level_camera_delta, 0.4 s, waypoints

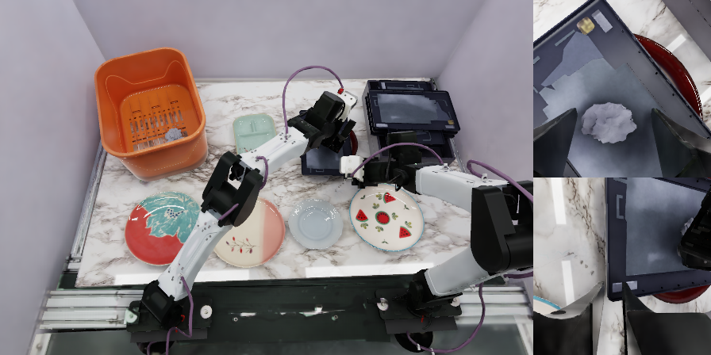R 243 797 463, -69 63 36, 2 -48 88, 19. L 196 789 598, 50 61 62, 78 0 -63, 76. Camera 851, 0 87 49, 100 0 0

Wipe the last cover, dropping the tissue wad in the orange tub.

R502508496499501500501 L497505500499503500499
